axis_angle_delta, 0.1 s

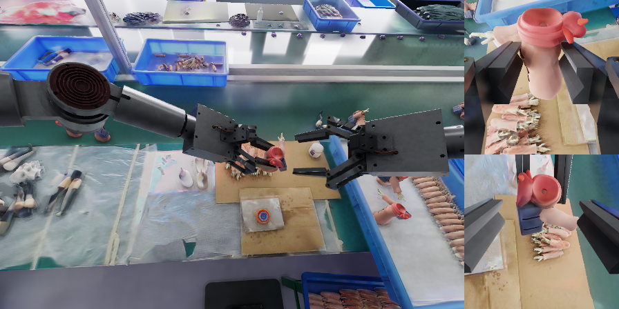R 402 -47 242, 35 64 -68, 93 -16 33, 59. L 428 3 196, 6 -81 -58, -97 8 -21, 31. Camera 205 115 563, 53 -6 -85, -5 -100 4

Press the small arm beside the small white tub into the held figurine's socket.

right position: -0.4 0.8 0.6; rotation: 0.05 0.79 -0.62 8.8; gripper: 6.0
left position: -0.4 -0.3 0.3; rotation: -0.48 0.15 -0.86 0.5; gripper: 0.0
